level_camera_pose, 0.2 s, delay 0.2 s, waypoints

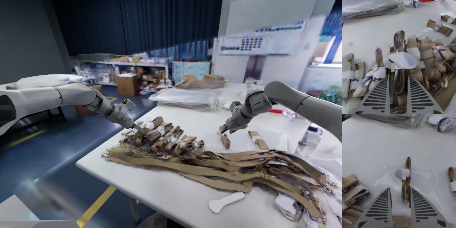R 332 484 695, -4 83 56, 100 0 6, 49. L -178 464 690, 47 77 43, 70 -3 -71, 44. Base. Camera 608, 0 46 89, 100 1 0
R583621424496583556600500506049 L455616423547577543570497429044 B500500500

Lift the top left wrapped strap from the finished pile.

R581616422492583556599501513050 L455616423547577543570497429046 B499500500
